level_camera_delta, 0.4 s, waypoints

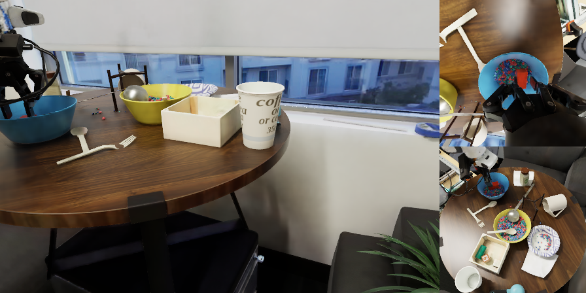R -431 187 594, -8 99 14, -98 -6 -19, 40. Camera 245, -1 42 91, 100 2 0

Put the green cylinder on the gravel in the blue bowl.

R579402491497505498499
